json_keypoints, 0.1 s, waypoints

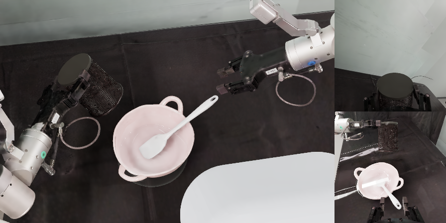R 535 -99 180, 11 84 -53, 97 -21 -14, 36. L 562 203 194, 90 -43 -3, -34 -74 58, 70. Camera -102 99 1055, 55 -7 -83, -13 -99 0
{"right": {"points": [522.6, -200.0, 243.9, 508.2, -93.2, 184.0, 562.5, -104.9, 176.4]}, "left": {"points": [453.9, 255.0, 196.8, 546.5, 169.4, 219.7, 577.4, 236.5, 167.7]}}

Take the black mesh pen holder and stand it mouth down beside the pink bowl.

{"right": {"points": [529.8, -175.6, 255.2, 506.9, -92.3, 167.4, 562.3, -90.6, 172.3]}, "left": {"points": [416.0, 268.0, 171.0, 510.1, 185.0, 181.1, 539.2, 249.3, 153.1]}}
